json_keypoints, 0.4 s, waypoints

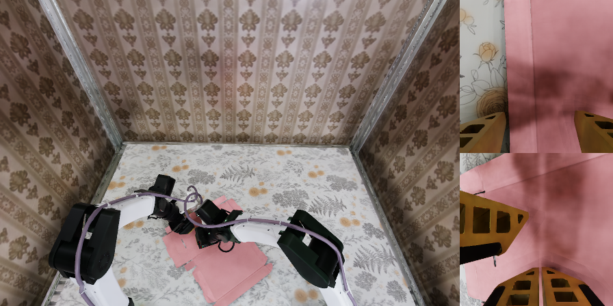R 267 119 15, 15 49 -86, 45 -81 -38, 0. L 332 177 25, 18 -42 -89, -83 -55 10, 56. Camera -81 7 856, 67 2 -74, 3 -100 0
{"right": {"points": [249.1, 60.2, 118.2, 263.0, 127.2, 19.1, 272.0, 111.0, 11.5]}, "left": {"points": [311.0, 228.3, 131.4, 300.6, 156.4, 28.6, 363.6, 198.6, 21.0]}}

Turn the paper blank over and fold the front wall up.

{"right": {"points": [250.1, 54.4, 108.5, 263.7, 116.2, 6.0, 272.3, 99.6, -0.9]}, "left": {"points": [313.0, 226.6, 137.1, 300.5, 149.6, 38.2, 364.5, 189.8, 28.2]}}
